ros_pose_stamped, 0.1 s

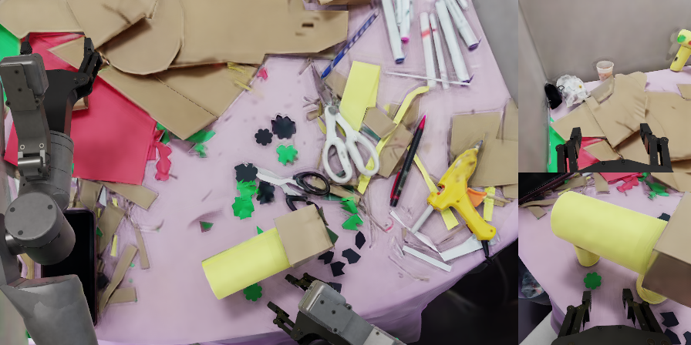R 206 -1 48, 60 56 -57, 68 -73 0, 39. L 570 218 204, 95 -15 -27, -16 -99 0, 72. Camera 172 45 1039, 21 -5 -98, -22 -97 0
right_pose: {position: {x: 0.2061, y: -0.0011, z: 0.0484}, orientation: {x: -0.826, y: -0.324, z: -0.430, w: 0.167}}
right_gripper: {position: 0.0385}
left_pose: {position: {x: 0.5697, y: 0.2183, z: 0.2044}, orientation: {x: 0.795, y: -0.062, z: 0.601, w: 0.050}}
left_gripper: {position: 0.0724}

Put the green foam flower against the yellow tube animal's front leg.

right_pose: {position: {x: 0.2094, y: 0.0124, z: 0.0447}, orientation: {x: -0.823, y: -0.330, z: -0.430, w: 0.170}}
right_gripper: {position: 0.0377}
